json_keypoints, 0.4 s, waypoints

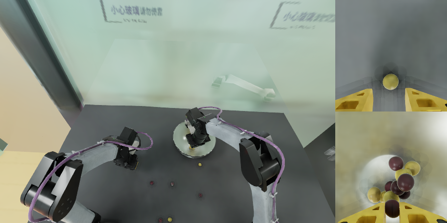R 392 -92 41, 18 6 -98, 39 -92 1, 7. L 274 219 29, 18 -5 -98, -26 -97 0, 24. Camera -74 36 826, 65 2 -76, 5 -100 2
{"right": {"points": [370.2, -99.2, 158.9, 386.4, -79.4, 40.9, 396.7, -104.0, 41.2]}, "left": {"points": [252.1, 225.7, 147.2, 268.5, 198.4, 29.5, 279.7, 240.5, 29.4]}}

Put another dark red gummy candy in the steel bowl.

{"right": {"points": [360.4, -99.9, 173.5, 375.2, -68.5, 56.6, 393.2, -108.5, 56.4]}, "left": {"points": [254.1, 224.9, 127.9, 271.0, 196.6, 10.4, 282.5, 239.7, 10.2]}}
